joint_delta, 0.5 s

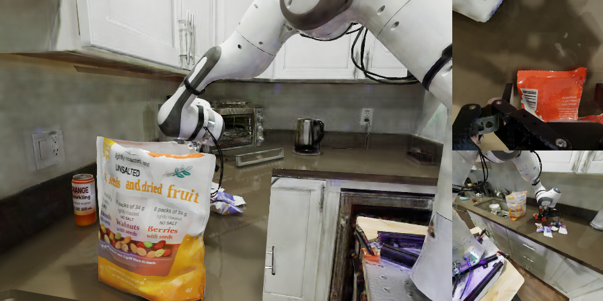R joints -14 44 1 -99 32 144 -98, 667 -114 12, 15 28 -95, -86 51 1, 88. Camera 236 527 366, 35 -91 -21, -93 -36 1

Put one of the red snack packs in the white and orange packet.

R493507510506515504481501
